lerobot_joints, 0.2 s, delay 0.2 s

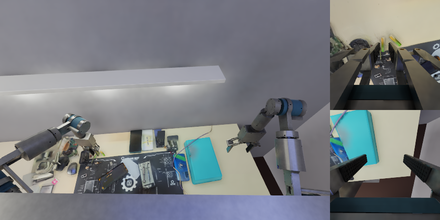R joints 124 -77 -88 -80 9 114 -6, 414 -387 191, -1 -1 -100, 1 -100 1, 92. L joints -112 -72 132 -62 -29 71 -22, 464 418 26, 0 0 -100, -9 -100 0, 24. Torso joints 223. Base. Camera 55 0 958, 64 -1 -77, 1 -100 2
{"right_j1.pos": 123.9, "right_j2.pos": -77.1, "right_j3.pos": -87.8, "right_j4.pos": -79.5, "right_j5.pos": 9.5, "right_j6.pos": 114.4, "right_j7.pos": -5.7, "right_grip.pos": 99, "left_j1.pos": -111.5, "left_j2.pos": -72.4, "left_j3.pos": 132.0, "left_j4.pos": -62.3, "left_j5.pos": -29.0, "left_j6.pos": 70.6, "left_j7.pos": -21.9, "left_grip.pos": 25, "t1.pos": 222.7, "forward.pos": 0.0, "left.pos": 0.0, "turn_left.pos": 0.0}

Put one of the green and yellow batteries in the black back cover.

{"right_j1.pos": 123.9, "right_j2.pos": -77.1, "right_j3.pos": -87.8, "right_j4.pos": -79.5, "right_j5.pos": 9.5, "right_j6.pos": 114.4, "right_j7.pos": -5.7, "right_grip.pos": 99, "left_j1.pos": -111.9, "left_j2.pos": -73.2, "left_j3.pos": 132.1, "left_j4.pos": -60.3, "left_j5.pos": -29.0, "left_j6.pos": 69.4, "left_j7.pos": -21.3, "left_grip.pos": 28, "t1.pos": 222.7, "forward.pos": 0.0, "left.pos": 0.0, "turn_left.pos": 0.0}
